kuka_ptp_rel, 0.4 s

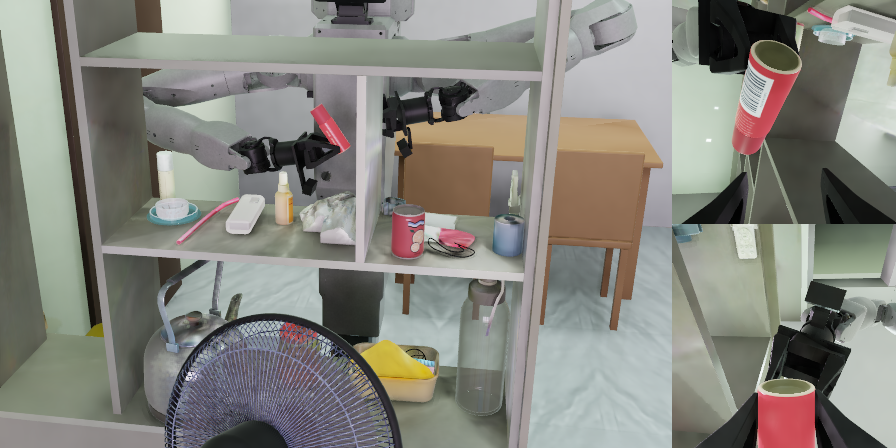R joints -52 -70 78 137 110 -17 -18, 340 0 509, 12 97 19, -99 11 6, 34. L joints -18 111 11 -145 -77 9 -18, 349 59 578, 24 -96 -16, 95 27 -18, 46. Camera 2165 284 1066, -92 -14 -37, -16 99 0

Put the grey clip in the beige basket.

R: PTP_REL {A1 -0.08, A2 -7.77, A3 -0.22, A4 3.00, A5 -1.99, A6 1.69, A7 3.55}
R: GRIP(22.6)
L: PTP_REL {A1 2.27, A2 1.79, A3 2.14, A4 -2.38, A5 11.99, A6 -2.57, A7 9.92}
